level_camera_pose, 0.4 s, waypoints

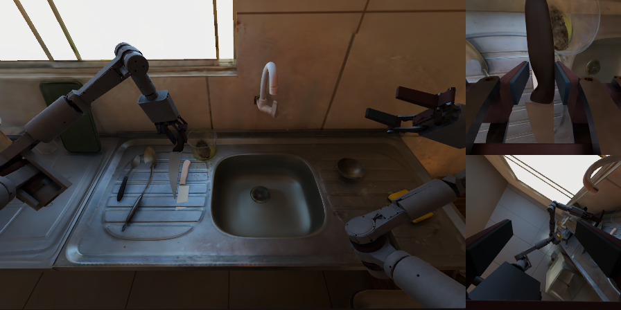R 276 236 362, -95 -20 25, -4 85 52, 77. L -191 510 573, 19 97 14, 98 -18 -5, 33. Base. Head 0 46. Camera 648, -1 72 70, 100 1 0
R569559340405480525496585552077 L452628393519597514598482495033 B500500500 E500500

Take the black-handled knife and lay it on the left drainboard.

R569559340405480525496585552078 L437648387499600502600501500000
